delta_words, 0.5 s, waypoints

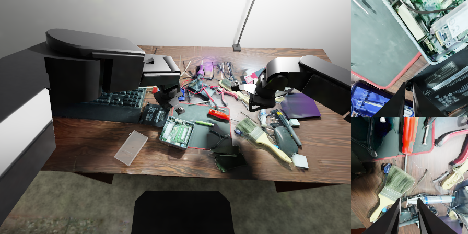R 279 489 319, -1 100 0, 26 1 97, 24. L -37 577 380, -2 100 -1, -85 -2 -52, 10. Base. Camera 603, -1 87 49, 100 1 0

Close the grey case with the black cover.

R right 0 open 1 L right 12 up 66 near 10 tipaway 2 cw 1 tipleft 2 close 10 B500500500
